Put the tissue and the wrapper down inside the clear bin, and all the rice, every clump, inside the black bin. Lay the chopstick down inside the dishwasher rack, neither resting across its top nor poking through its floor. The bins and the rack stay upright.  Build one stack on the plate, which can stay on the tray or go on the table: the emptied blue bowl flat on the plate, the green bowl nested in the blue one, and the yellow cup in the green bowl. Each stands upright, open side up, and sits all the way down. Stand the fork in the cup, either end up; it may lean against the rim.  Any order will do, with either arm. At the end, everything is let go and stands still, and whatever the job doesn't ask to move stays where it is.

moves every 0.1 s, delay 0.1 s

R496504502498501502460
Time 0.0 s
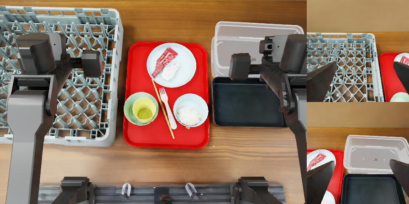C571 R570652336501564577600499500087 L448649338502560580600500498087

R492509504496502504460
R482520508492504508470
R473529511489506511491
R464539515485509512508
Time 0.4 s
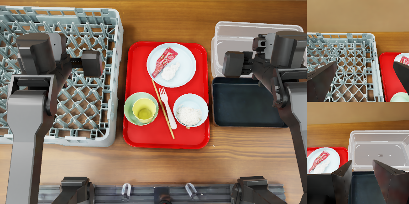C571 R565658338498570571600506497038 L448649338502560580600500498086

R458545518482512513500
R455548519481514511500
R456547519482516509500
R456547519483518505500
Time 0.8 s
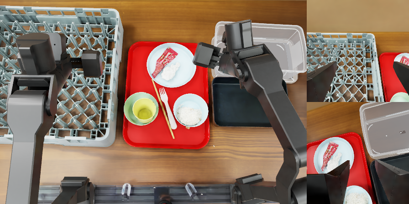C571 R548676345497585552596518477040 L448649338502560580600500498086

R455547519484519503500
R456547519486520501500
R456547519487521499500
R461541516490519497500
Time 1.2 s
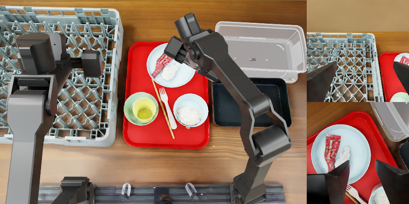C571 R531695352507594532585512449040 L448649338502560580600500498086

R467535514492516496500
R479523510495511497500
R486514506497508498500
R494505503499504499500
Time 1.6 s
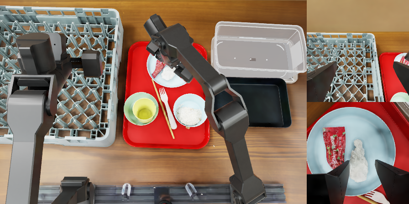C571 R519709357517597520573501432040 L448649338502560580600500498086

R498501501
hold
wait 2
R501508503500499500500
R503517504500498500500
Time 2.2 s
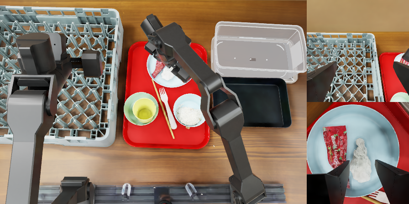C571 R518710357518597519572500430040 L448649338502560580600500498086

R504524506501497500500
R504528506
R503523505
R502517503
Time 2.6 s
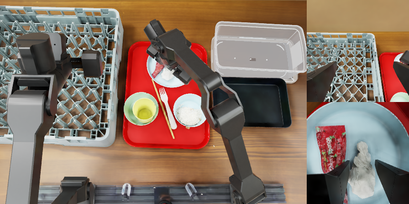C571 R520719359518596520574501432040 L448649338502560580600500498086

R502509501
R501504500
R501503500499499499470
R501502500499500499470
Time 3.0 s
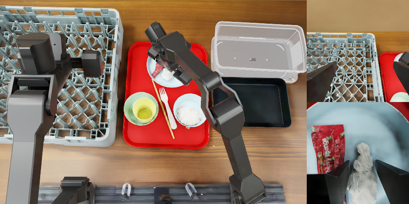C571 R521721359518596520574501433034 L448649338502560580600500498086

R500501500500500500482
R500502500500500500494
R501498499499500500494
R501492499499500500494
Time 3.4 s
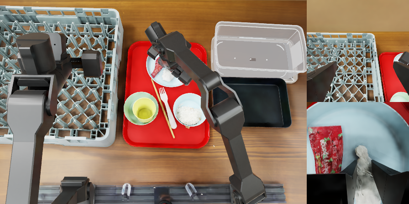C571 R521721360518596521574501433017 L448649338502560580600500498086

R501482499500500500504
R500471499
R500473501
R500481500
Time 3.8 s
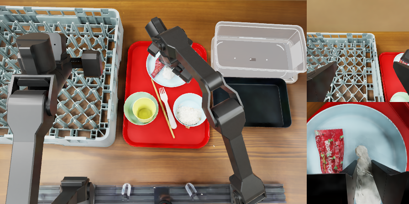C571 R521715359518596520574500433017 L448649338502560580600500498086

R500492500
R500496501
R500498500
hold
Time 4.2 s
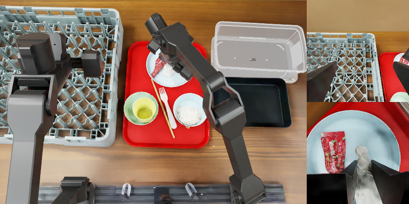C571 R521711359518596520574500433017 L448649338502560580600500498086

hold
hold
hold
hold
R502494501500498500500 L505504497498500498460
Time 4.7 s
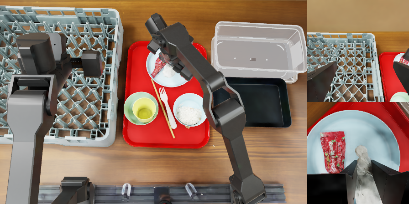C571 R521711359518596520574500433017 L448649338502560580600500498086

R505487501500497500500 L510509494496499496460
R512471501501492501500 L523520487492499492460
R519459502501489502500 L533529482488498489468
R535455504501486501500 L544537476484497487490
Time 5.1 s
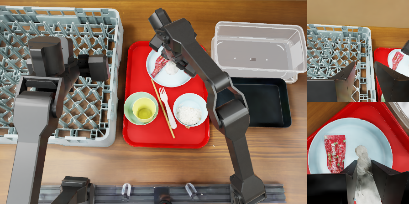C571 R524704360515596522579502438017 L454654335506566575600493499026

R547457506501485500500 L549542472481497487500
R560472508500487499500 L552544470480497490500
R567486509499489498500 L551545471481496493500
R570497509498491498500 L551544471482496497500
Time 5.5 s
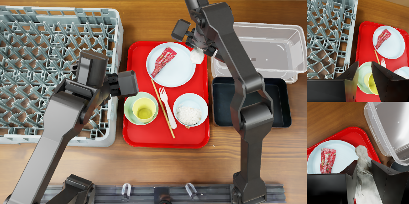C571 R544689363509596524589503454017 L474671323513582556598479507019

R571500510498492498500 L551543471483496498500
R568503510499492498500 L551543471485495501500
R565505510500491498500 L551543471486495504500
R552523509500488497500 L552543471489494507500
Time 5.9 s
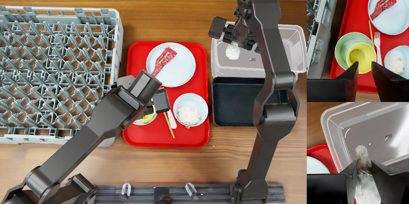C571 R572689367508597524593501464017 L494688310510592537597482518019

R542538508501485497500 L552543472491493507500
R527549506501485497500 L546537475494493507500
R519550505502487498500 L540532478496493507500
R511544503501492498500 L528522485499495506500
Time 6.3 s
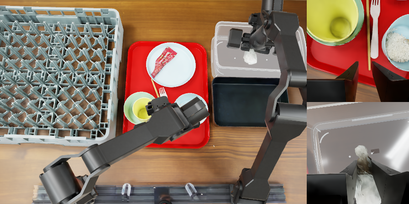C571 R587704369506596527599499483017 L513704299497596526596495529019

R506539502501496499500 L518513491500496503500
R501528501 L508505497
R500521500 L503501499
R500510500
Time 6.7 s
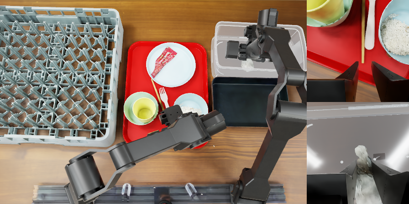C571 R589718369505596529599498488017 L519710295491596526595500533019

R500503500
hold
hold
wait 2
R500500500500499500516 L500506500
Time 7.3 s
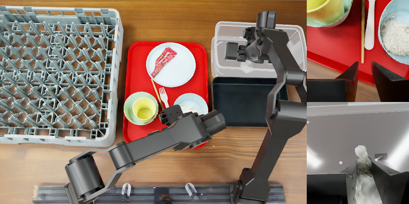C571 R589720369505596529599498488017 L519710295491596526594500533019

R500500500500499500516 L500510501
R500494499500500500510 L499520500
R500488499 L499527501
R499472499 L499525502
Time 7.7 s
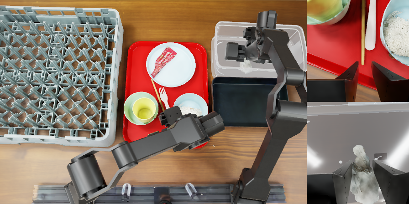C571 R589719369505596528599498489032 L519715296491596526594500533019

R500460499 L499518502
R499453499 L499513502
R499453498 L499511502
R500466499 L498507501
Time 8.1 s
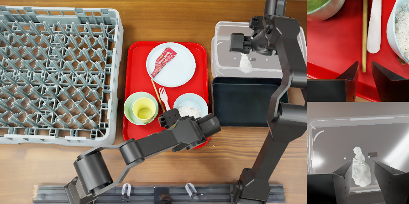C571 R589703369505596529599498489032 L519722296491596526594500533019

R500478499 L499504500
R500491499 L499502499500500501481
R500498500 L500501500500500500481
L499500500500500500494
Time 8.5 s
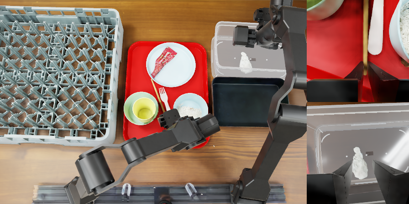C571 R589695369505596529599498489032 L518723297491596526594500533005

hold
L500494498
L499487498
L500474496
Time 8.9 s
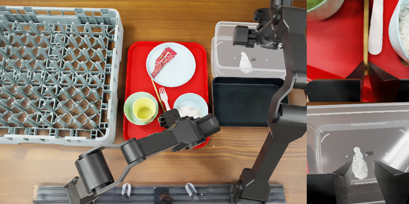C571 R589695369505596529599498489032 L519722296491596526594500533003

L500465494
L500468495
L500479496
L500491499
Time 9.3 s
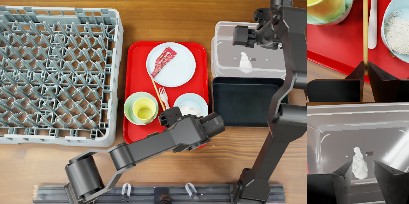C571 R589695369505596529599498489032 L518711294491596526595500532003

L500496500
hold
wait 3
R493499498499502501500 L500493500
R485497497499503501500 L500487500
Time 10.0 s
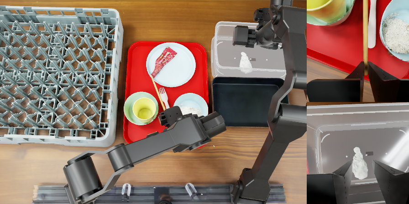C571 R589695369505596529599498489032 L519709294491596526595500533003

R465494494499507502500 L495471501499498499497
R450491490498510502500 L489459502498496499497
R435491487498510502500 L473460505498491499497
R428491486499509502500 L461466507498487499497
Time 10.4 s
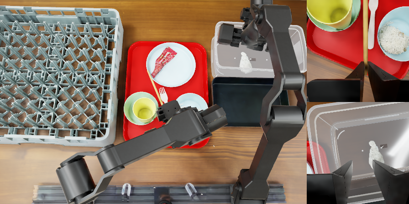C571 R573693367506596526598500479032 L515697295491597524593500536003

R425494486499507502500 L446482511497481498497
R425496486500504502500 L435492513497478498497
R427504486500504501500 L430500514498474498497
R426511487500504501500 L430500514499472499497
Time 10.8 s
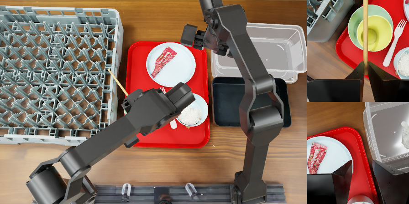C571 R543690362507597525596501471032 L493690300487598518580499560003

R429522488501507501500 L430501513498468498497
R432530489502509502500 L431500513498466498497
R441536490502510501500 L432500513499465498497
R450535492502510501500 L434500512499466498497
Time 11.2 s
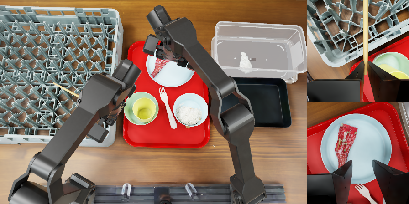C571 R515700357509596525592502461032 L466689307484598509546500589003

R466525495501508501500 L446501510499472498497
R478516496501505501500 L459501508500478498497
R491506499 L478511506500486498497
R498502499 L489520503500491497497
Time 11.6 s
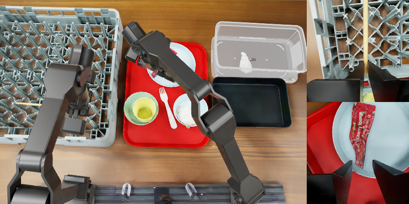C571 R503709355511596526588503453032 L446690311484599502511500599003

L498527501499496498497
L500529500
L500529500
L500528500
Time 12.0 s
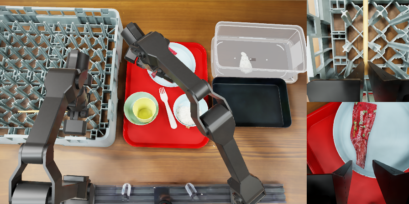C571 R503710355511596527588503452032 L445700312486599500505500600003

L500523500
L500519500
L500510501
L500504501
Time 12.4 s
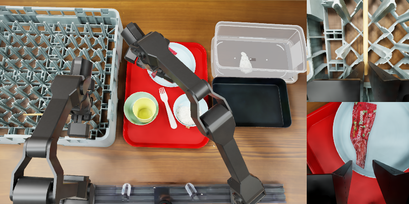C571 R503710355511596527588503452032 L445709312486599501505500600003

L500500501
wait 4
R500505501499500499500 L500500500500500500514
R500511502 L499500500501500500512
R501519504498499498500 L500493499500500500511
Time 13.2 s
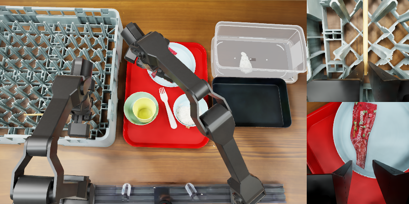C571 R503711355512596526588502452032 L445709312486599501505500600011

R501526504497499497500 L500486499
R502523504497500498500 L499469500
R501518503 L499456499
R500513503 L491456500503500498500
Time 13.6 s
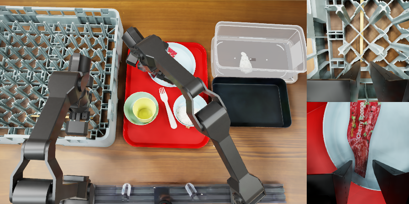C571 R504719356515596523588498453032 L444701312486599501505500600014

R500512502 L481464497503499497500
R500507501 L467475499507499496500
R501504500 L458482499509500496500
R501504499499499499495 L465489499507500498500
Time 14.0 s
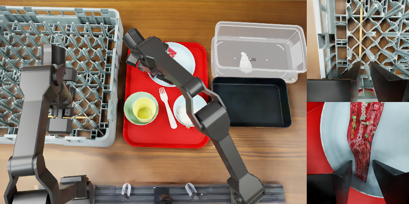C571 R504721357514596524588499453032 L435688312490599506503494600014

R501505499499499499495 L477493499505500499500
R500504499499500500495 L491497500
R501504499499500500495 L497499500
R500503499499500500495
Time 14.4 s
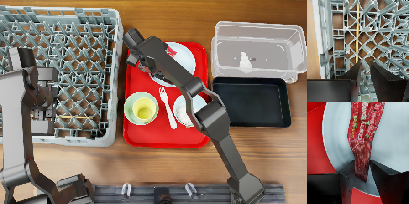C571 R503721357514596524588499453024 L427686312492599513503487599014

R501504499499500499495
R502499499499500499495
R501493498500500500495
R504483497500500500495
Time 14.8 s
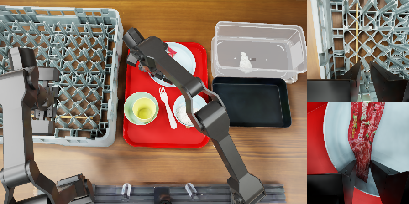C571 R504721357514596524588499453021 L427685312492599513503487599014

R504473496500500500509
R501474498
R501481498
R500491500
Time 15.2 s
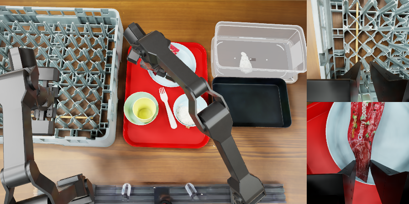C571 R505713355514596523588498453021 L427685312492599513503487599014

R500496500
R500498501
hold
R499498500
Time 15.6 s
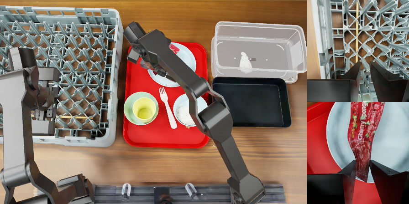C571 R505712355515596522588498453021 L427685312492599513503487599014

hold
hold
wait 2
R503493501501503501500
R507487502502506502500
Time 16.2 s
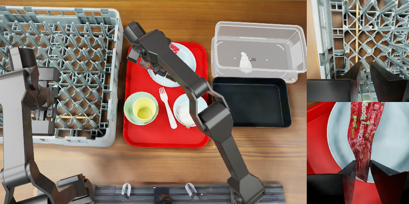C571 R505712355514596523588498453021 L427685312492599513503487599014

R517470505506515505500
R527458507508522508500
R545456511510531509500
R557460514510536510500
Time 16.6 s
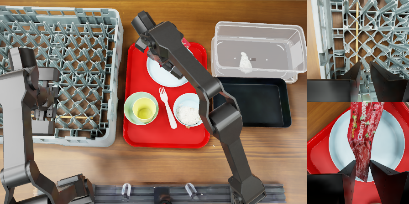C571 R513699358513595528575509434021 L427685312492599513503487599014

R568478517508538509500
R572490520508538508500
R574499519507536507500
R574500520508536507500
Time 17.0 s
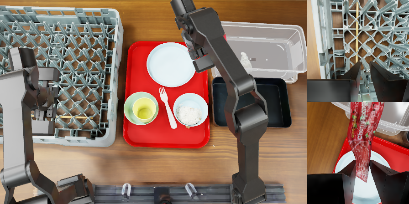C571 R540690365519593532531525408021 L427685312492599513503487599014

R574500520508536507500
R574500519508536506500
R571503519508536506500
R569507519509536506500
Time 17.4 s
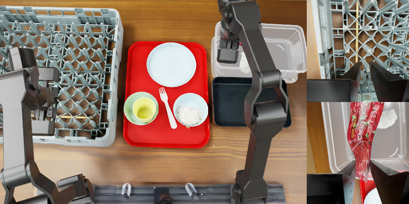C571 R573690374529591530474538411021 L427685312492599513503487599014

R557521516509535506500
R546535513508534507500
R526541509505523505500
R514540505503512503500
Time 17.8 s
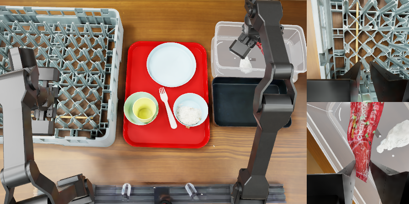C571 R591700379535590526439543433021 L427685312492599513503487599014

R504530503501504501500
R502525500
R500513500
R500505500
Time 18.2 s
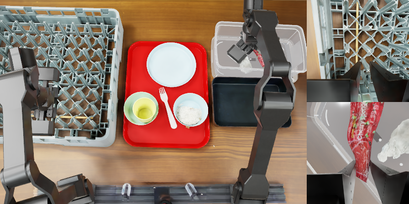C571 R593711379536590525434543438021 L427685312492599513503487599014

hold
hold
hold
hold
R500500499500500499516
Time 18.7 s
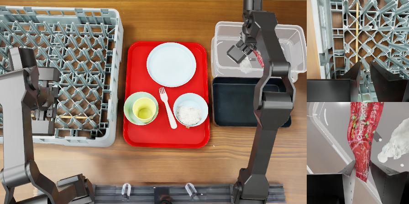C571 R593711379536590525434543438021 L427685312492599513503487599014

R500500500500500499516
R500501500500500500509
hold
hold
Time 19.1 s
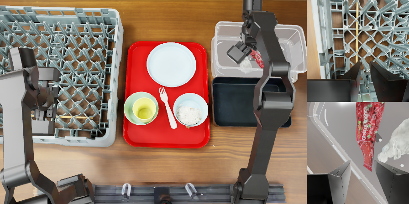C571 R593711379536590525435543438036 L427685312492599513503487599014

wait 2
R500493499
R500486500
R498472497500497499489
R496463494499494499489
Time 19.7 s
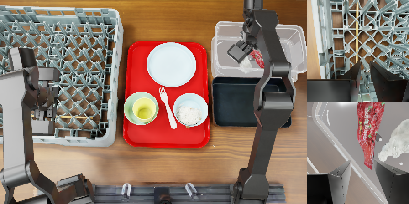C571 R593708379536590525435543438033 L427685312492599513503487599014

R488469486498484497500
R481477481498476495505
R472484473497465492500
R468486468496458490500
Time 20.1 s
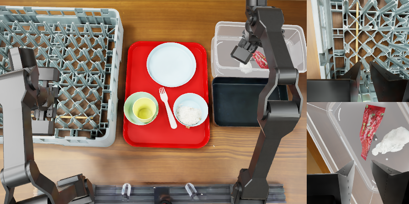C571 R588696373533589531454544423026 L427685312492599513503487599014

R464486463497454487500
R462487461498453486500
R457491456499452484500
R453494453500451483500
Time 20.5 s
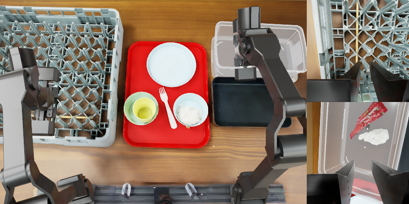C571 R573690359521586546517543411026 L427685312492599513503487599014

R451498450502451483500
R450500449504451484500
R449504448506450483500
R450508449508449481500
